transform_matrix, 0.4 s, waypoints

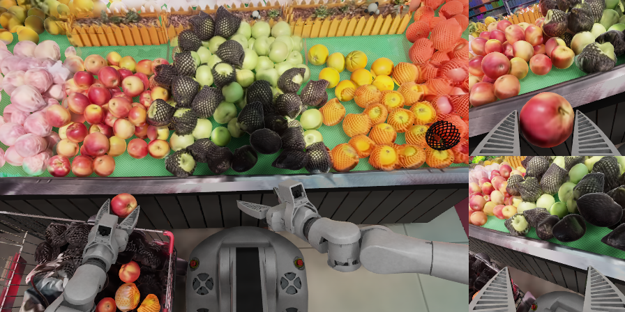R 448 -22 101, 58 47 -66, 43 -87 -23, 112. L 450 396 25, 84 2 -54, -14 -96 -25, 81. Camera 74 31 1016, 49 2 -87, 0 -100 -2
right matrix: 0.688 0.433 0.583 0.448 0.151 -0.871 0.468 -0.022 0.710 -0.234 -0.664 0.101; gripper: 0.112
left matrix: 0.516 -0.143 0.845 0.450 -0.292 -0.956 0.016 0.396 0.805 -0.254 -0.535 0.025; gripper: 0.081

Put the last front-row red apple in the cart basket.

right matrix: 0.687 0.434 0.583 0.448 0.152 -0.870 0.468 -0.022 0.711 -0.233 -0.664 0.101; gripper: 0.113
left matrix: 0.616 -0.514 0.597 0.358 -0.513 -0.837 -0.191 0.377 0.598 -0.189 -0.779 -0.100; gripper: 0.070
